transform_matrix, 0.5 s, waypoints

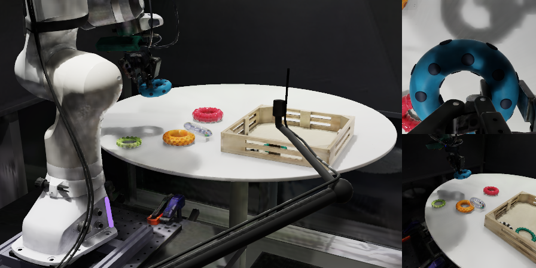R 496 137 117, 18 -10 -98, 3 100 -9, 29. Camera -813 -697 503, 85 42 -32, 45 -89 0
matrix: -0.983 0.030 0.183 0.496 0.013 0.995 -0.096 0.137 -0.185 -0.093 -0.978 0.117; gripper: 0.029

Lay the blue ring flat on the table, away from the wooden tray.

matrix: -1.000 -0.002 -0.006 0.520 -0.002 1.000 0.004 0.183 0.006 0.004 -1.000 0.047; gripper: 0.000
